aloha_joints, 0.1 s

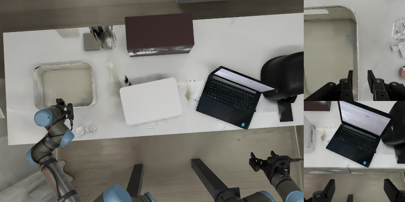R joints -74 -54 -112 -79 83 15, 366 -376 406, 45 -3 -89, -1 -100 2, 88. L joints -55 -118 -80 -65 87 126, 660 593 161, 12 0 -99, -99 2 -12, 31. Camera 611 111 1552, 4 -1 -100, -9 -100 0
[-0.952, -2.067, -1.397, -1.127, 1.512, 2.200, 0.35, -1.289, -0.944, -1.958, -1.381, 1.442, 0.255, 1.00]

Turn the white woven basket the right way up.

[-0.962, -2.048, -1.401, -1.143, 1.514, 2.191, 0.35, -1.289, -0.944, -1.958, -1.381, 1.442, 0.255, 1.00]
